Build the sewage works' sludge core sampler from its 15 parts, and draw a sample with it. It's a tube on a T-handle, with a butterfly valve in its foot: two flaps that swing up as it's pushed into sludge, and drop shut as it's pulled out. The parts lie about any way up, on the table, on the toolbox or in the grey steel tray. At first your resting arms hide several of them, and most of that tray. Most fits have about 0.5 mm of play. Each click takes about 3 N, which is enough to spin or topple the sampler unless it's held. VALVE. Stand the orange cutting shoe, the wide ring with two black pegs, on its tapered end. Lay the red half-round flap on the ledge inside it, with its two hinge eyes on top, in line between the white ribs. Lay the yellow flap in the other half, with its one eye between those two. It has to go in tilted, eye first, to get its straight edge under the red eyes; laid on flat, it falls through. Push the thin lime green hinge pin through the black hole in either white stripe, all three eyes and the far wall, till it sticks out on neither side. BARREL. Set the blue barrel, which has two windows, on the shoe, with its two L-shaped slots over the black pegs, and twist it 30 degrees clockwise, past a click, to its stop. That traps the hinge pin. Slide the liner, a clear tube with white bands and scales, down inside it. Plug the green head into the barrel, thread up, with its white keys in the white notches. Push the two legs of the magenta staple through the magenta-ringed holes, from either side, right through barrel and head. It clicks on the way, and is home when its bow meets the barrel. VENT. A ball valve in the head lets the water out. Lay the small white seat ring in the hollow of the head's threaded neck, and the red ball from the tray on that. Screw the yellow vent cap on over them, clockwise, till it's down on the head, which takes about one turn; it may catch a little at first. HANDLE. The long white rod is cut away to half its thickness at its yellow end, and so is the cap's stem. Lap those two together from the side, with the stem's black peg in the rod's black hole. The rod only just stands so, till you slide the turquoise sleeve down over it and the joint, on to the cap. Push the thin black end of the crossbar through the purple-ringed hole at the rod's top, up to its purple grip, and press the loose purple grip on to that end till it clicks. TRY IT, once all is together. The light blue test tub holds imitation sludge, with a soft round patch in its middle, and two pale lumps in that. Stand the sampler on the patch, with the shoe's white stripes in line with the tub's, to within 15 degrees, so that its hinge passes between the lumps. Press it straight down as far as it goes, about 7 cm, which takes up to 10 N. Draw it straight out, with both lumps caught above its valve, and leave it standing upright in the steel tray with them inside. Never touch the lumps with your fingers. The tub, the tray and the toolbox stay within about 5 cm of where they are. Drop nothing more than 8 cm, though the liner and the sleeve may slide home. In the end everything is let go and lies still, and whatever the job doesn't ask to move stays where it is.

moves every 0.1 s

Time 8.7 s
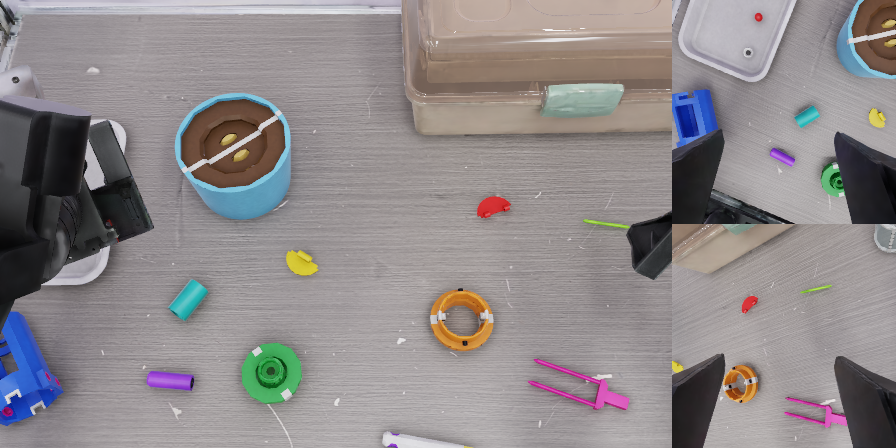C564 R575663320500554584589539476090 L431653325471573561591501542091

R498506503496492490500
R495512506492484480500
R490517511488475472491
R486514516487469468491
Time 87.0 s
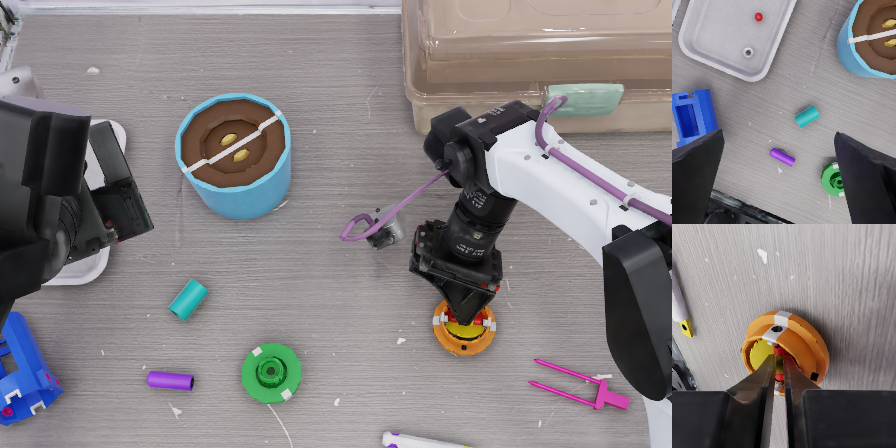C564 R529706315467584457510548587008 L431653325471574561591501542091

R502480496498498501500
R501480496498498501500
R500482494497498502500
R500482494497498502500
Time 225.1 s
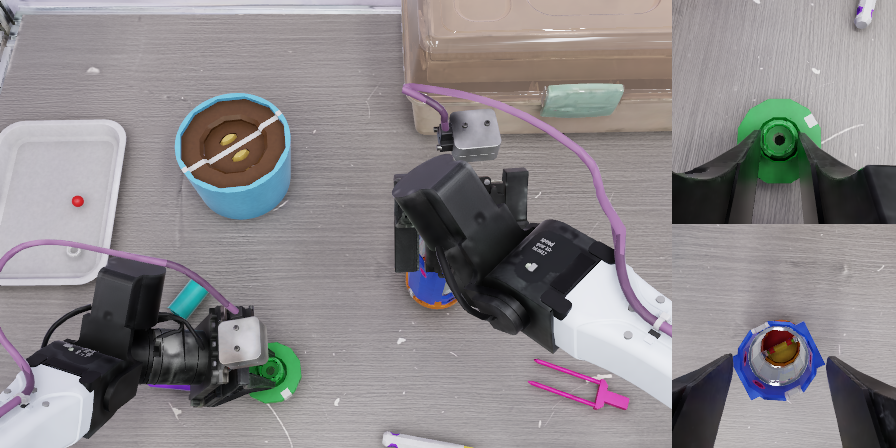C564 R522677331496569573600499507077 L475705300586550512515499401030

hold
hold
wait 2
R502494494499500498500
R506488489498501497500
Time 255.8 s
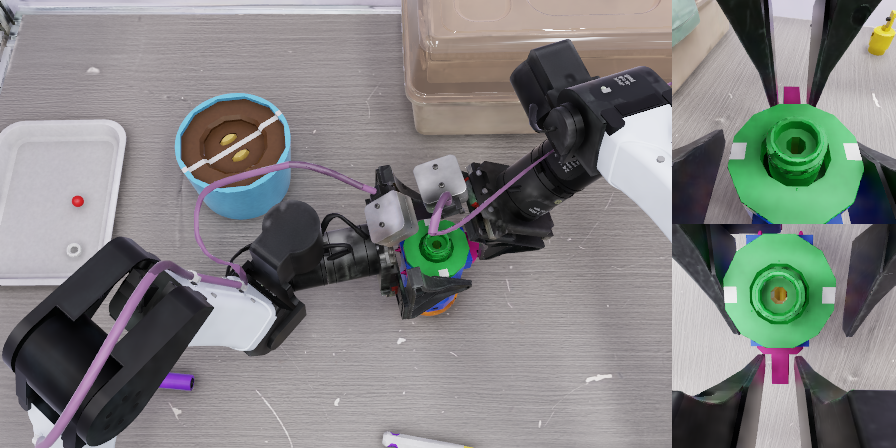C564 R533684329442580486478501598025 L529687333597501523523497403090

R523503510505503490500 L501500498
R520503509505502490500 L489497494501502500500
R516503507504501491500 L477494490501503500500
R519497503502499492500 L465493489501502501500
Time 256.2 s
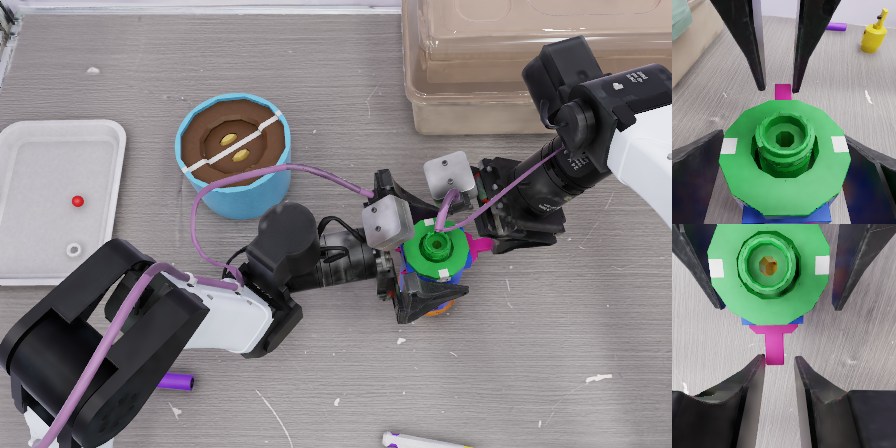C564 R537684331446583490481500598025 L527687330598501521521497402090

R523491499500498494500 L457492491500500501500
R525485503501498496500 L452499496501495505495
R524480508502499498500 L451509495500492508495
R530487504504503499509 L438518491498488513487
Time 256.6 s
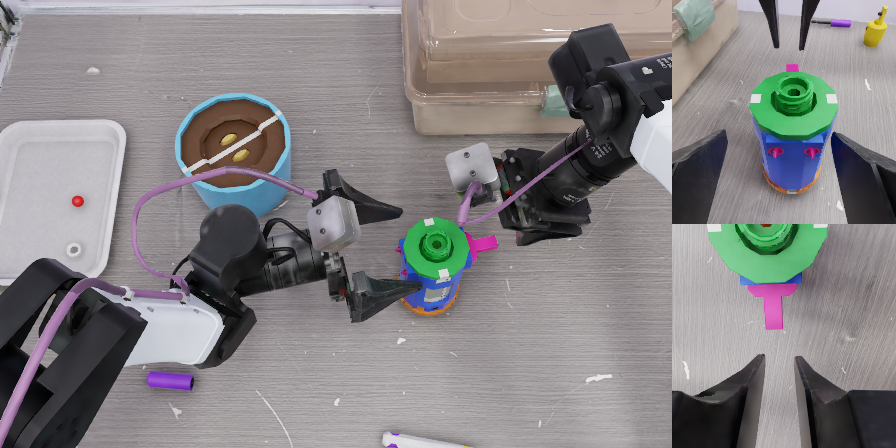C564 R544681333448585492482498598026 L513683330597502526526500403084

R536496498504508500509 L426526488495484517491
R552506484502515499523 L416529487493480519484
R565512477501520499517 L413530486491479520490
R572515474501525499523 L413535484489477520484
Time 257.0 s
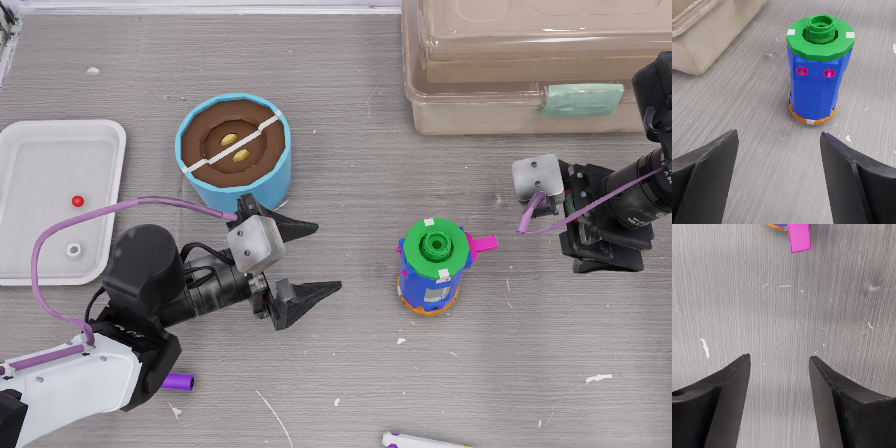C564 R561681325448585501499498600051 L489682328589512544544506410066

R574517473501528499512 L413542480485477521490
R570517469500530499514 L413547478482477523486
R568517466500531500507 L414549478480477525492
R566517462500533500506 L414550481477481528491
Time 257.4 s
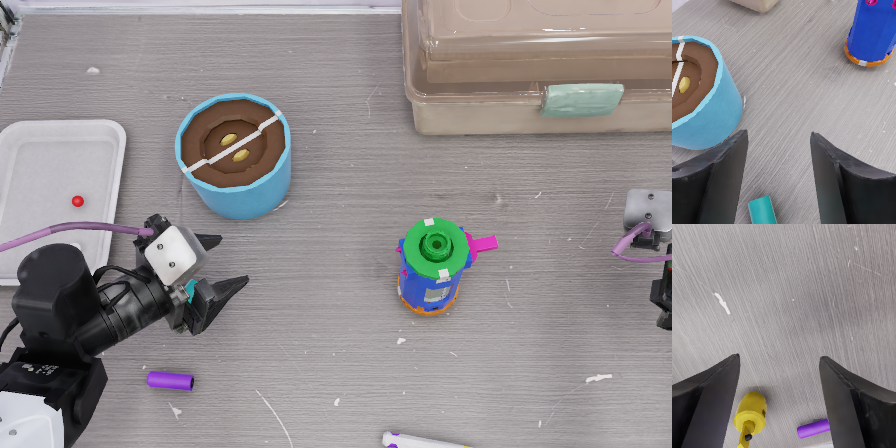C564 R584685313452585520534498594066 L462684328571527565564513424051

R565517459500535500500 L415551483473484531495
R565517459500538500500 L419546490469492533500
R565516461501539499500 L422538494468499534500
R548523470500531500500 L427536493464510530500
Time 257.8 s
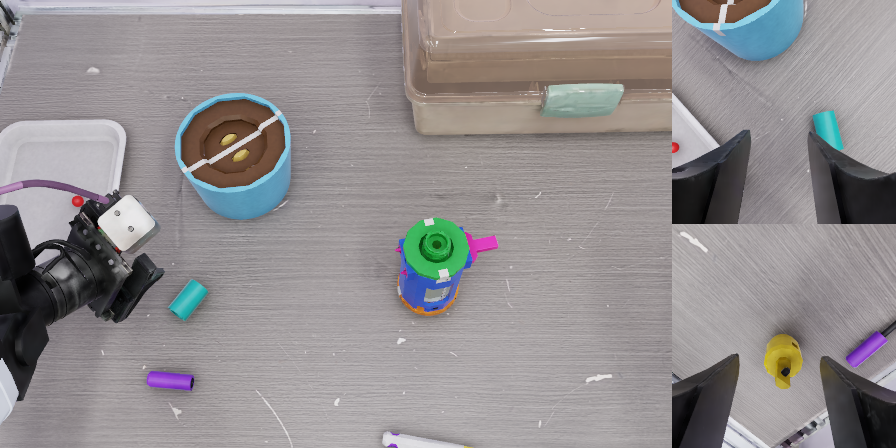C564 R605689297466586539572496570067 L436690333549558565569520430047

R530530478498522502500 L429536489461516526500
R511525490498511503500 L430531494462521518500
R505516497498505502500 L432526499463524512500
R503508502 L449530503472519506500
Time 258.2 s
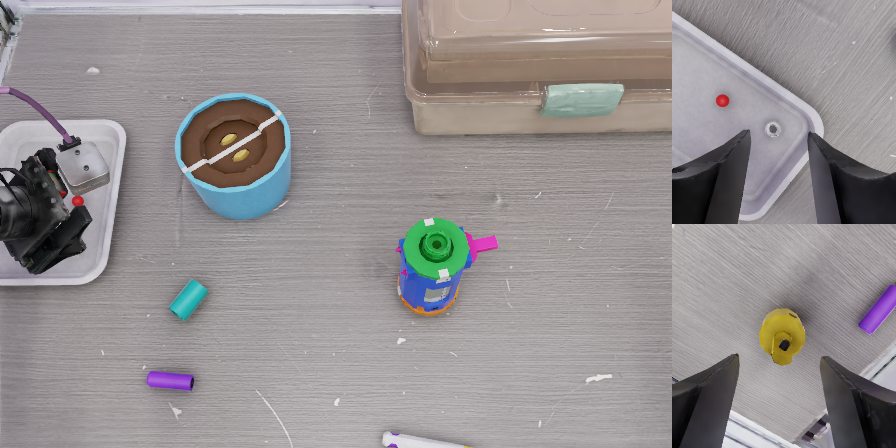C564 R609694293472586543580496560067 L411695344540581542555514418047

R501507502 L467535504479513502500
R500507500498501503500 L491531488484508498500
R499507500498501503500 L501519482487505497500
R499506499498501503500 L504510482490503497500
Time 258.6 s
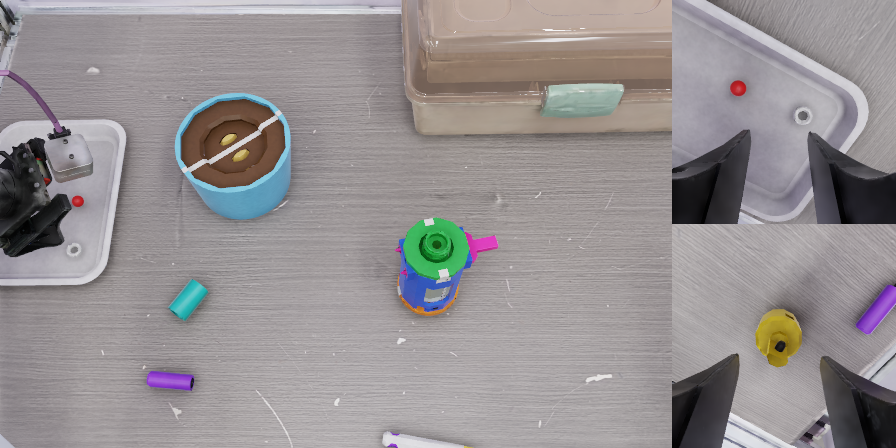C564 R609695293471586543581497559067 L404701347541586532549509413047

R499505500 L505507483491502498500
R499503499 L504507485492502498500
R499502499 L504508484492501497500
R499500500 L504507486492501497500
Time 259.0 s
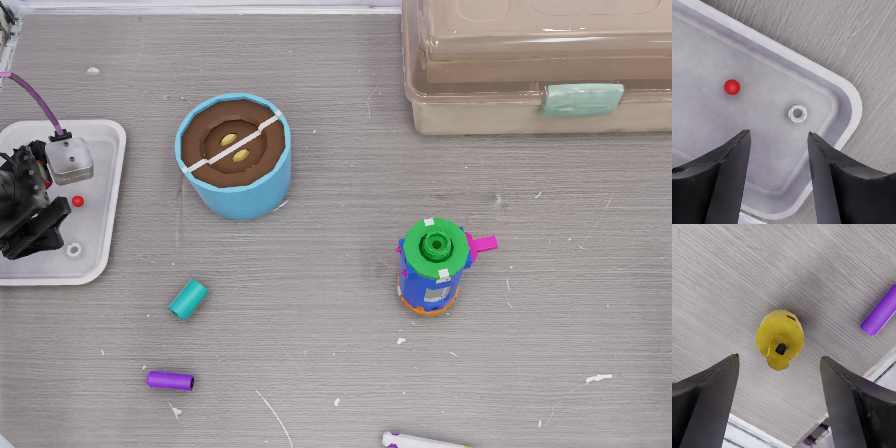C564 R609696293471586543581499559067 L404702346542586529548506412047

L504506489494501498500
L503505492495500498500
L502503495
L501501498
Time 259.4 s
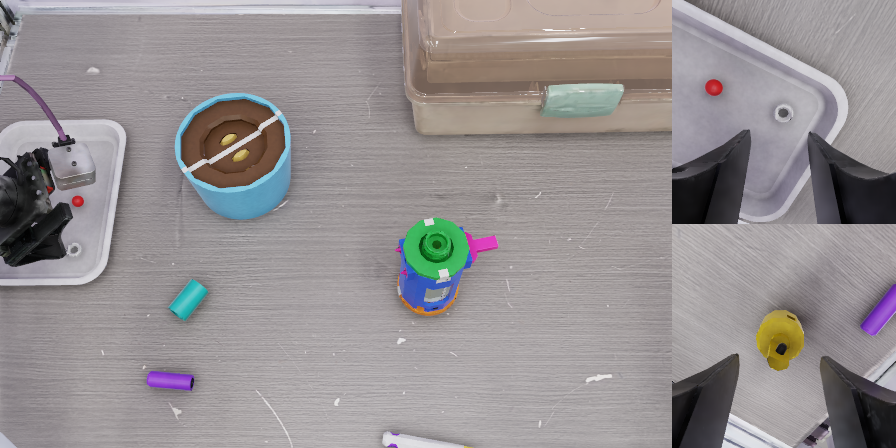C564 R609696293471586543581499559067 L405703343543587524547501412047

hold
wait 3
R501506504501499499500 L500506504502499501500
R503512507502498498500 L500512507503499501500
R501517508502498498500 L502519506
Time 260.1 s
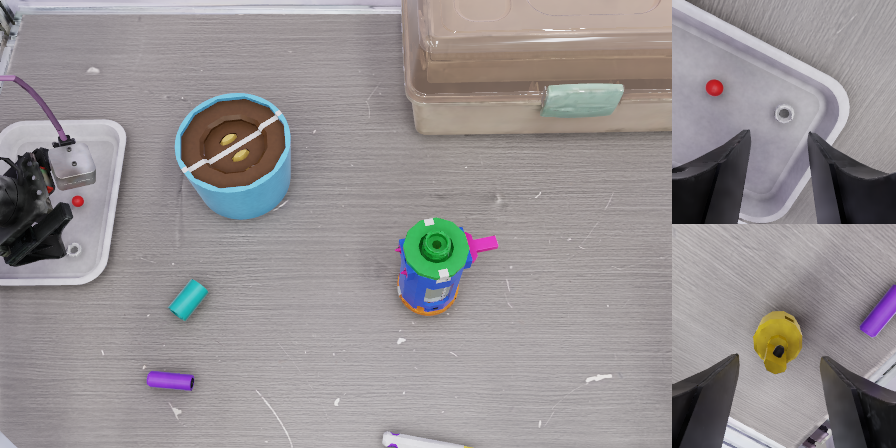C564 R610698293471586543581498559067 L405703344543587525547502412047

R499520508502497498500 L504525503
R498518508502497498500 L506525499499499500500
R498516508 L506521500
R498513506501498499500 L506516501
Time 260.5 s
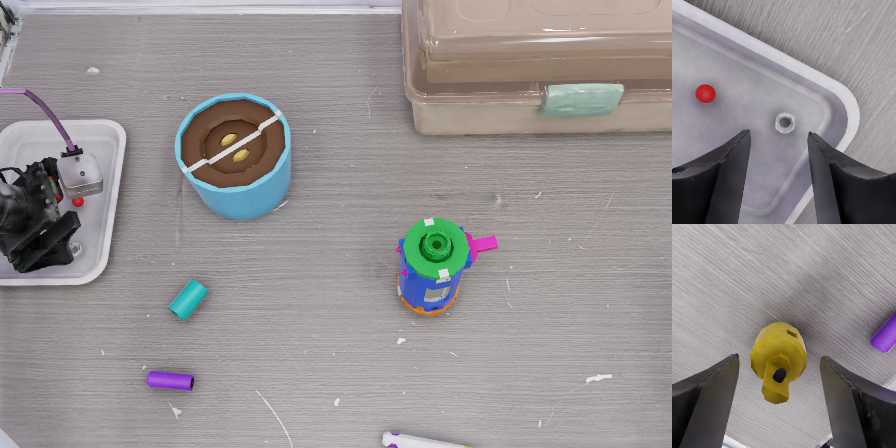C564 R609704294470586542580498560067 L405709344543587525547502412047

R496512504500499500500 L507515500499499499500
R497508503 L506513499
R498505502 L506512498
R499502502 L506510497
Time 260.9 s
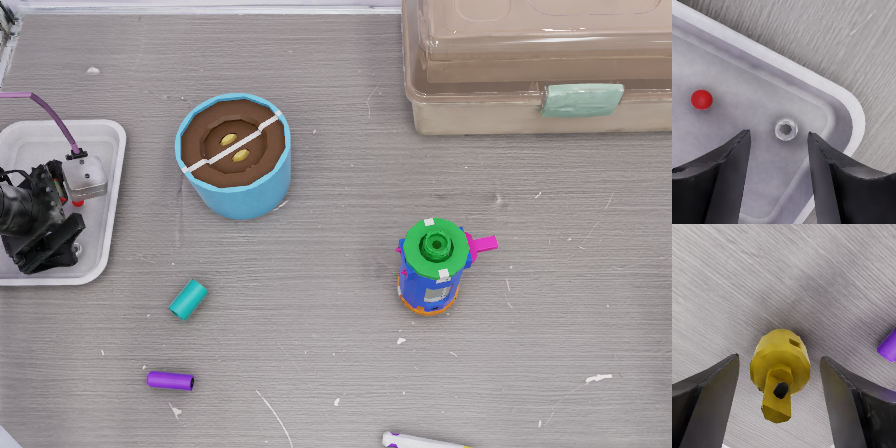C564 R608706295469585542580499560067 L406711344543587525548502412047

R499501502 L506509497
R499501502 L506508497
R498501501 L506507498
R498501501 L506506498
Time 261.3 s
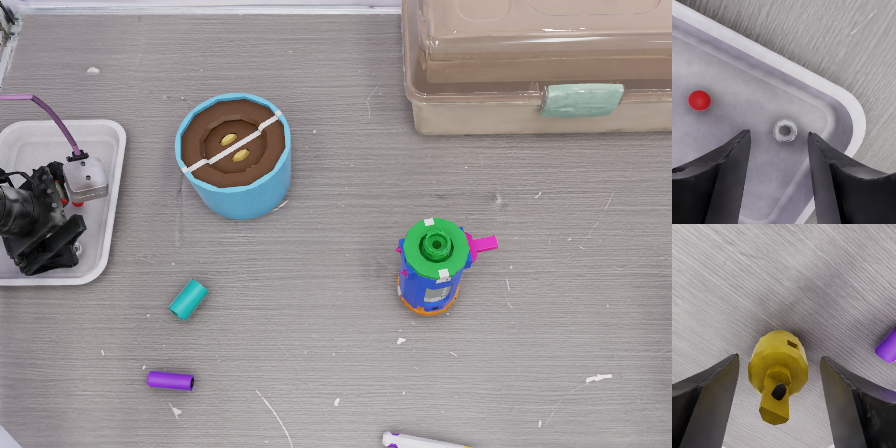C564 R608706295470585542580499560067 L406712344543587525548502412047

L506506498
L506506498
L506505498
L504503499
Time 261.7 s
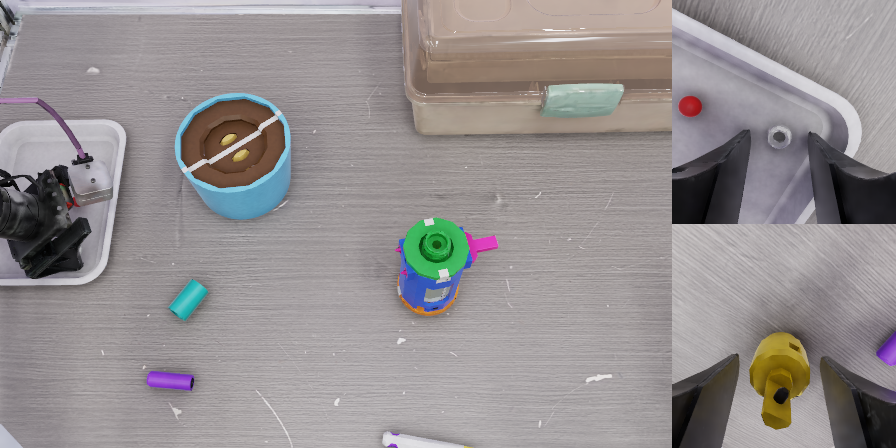C564 R608706295469585542579499561067 L407713343543587524548501412047

hold
hold
R501500500500499500462 L501500500500501500468
R501500500500499500463 L501500500500501500468
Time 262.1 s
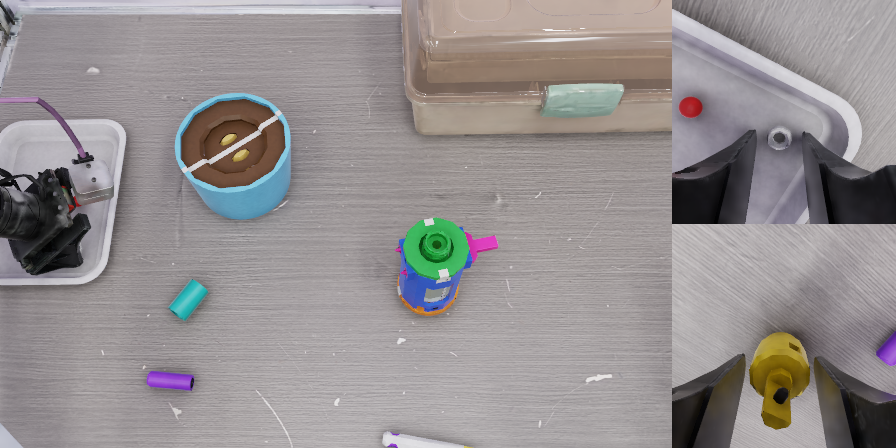C564 R608706295469585542579499561050 L407713343543587525549501413029

R500500500500499500473 L501500499500501500477
R500500500500500500489
R500500500500500500489
R500500500500500500489
L499500500500501500506
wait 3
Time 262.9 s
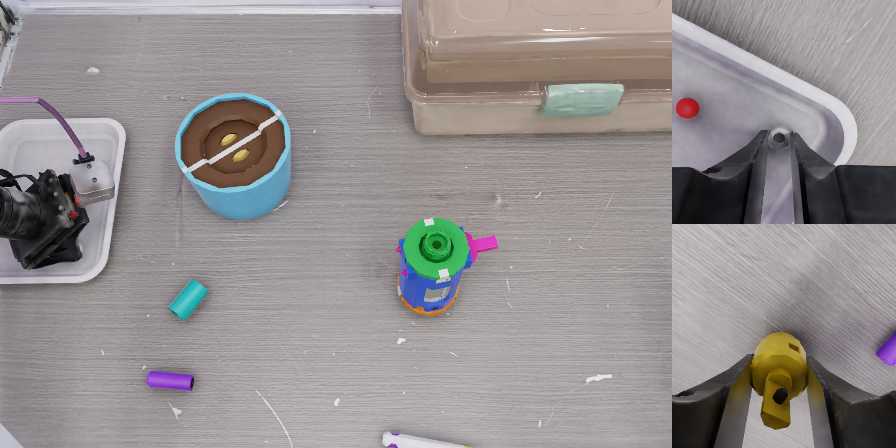C564 R608706295469585542579499561042 L407713343543587524548500412019

L501490495498500499500
L503479490495500498500
L503466492496499499500
L502454495497497500500
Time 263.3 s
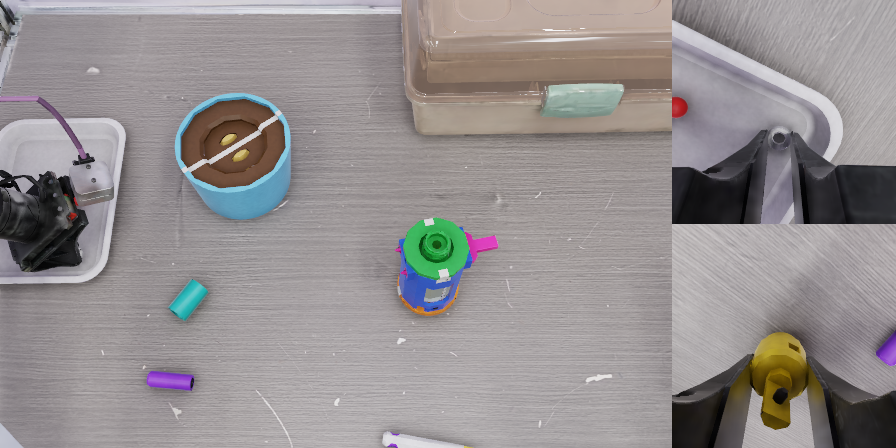C564 R608706295469585542579499561042 L408711341545587520548496412019

L515446503499497503500
L530442507500497505500
L552447508499499505500
L565455508498499505500
